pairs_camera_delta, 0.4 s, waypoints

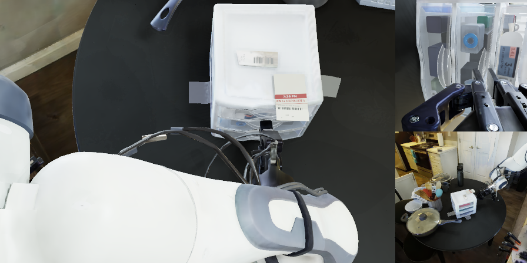R 120 -3 868, 0 -76 65, 0 -65 -76, 13. Camera 916, 0 -34 -94

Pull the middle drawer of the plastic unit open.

position x=+0 y=+62 z=-19 rotation rx=+0.1 ry=+0.0 rz=+0.0 grip=-13
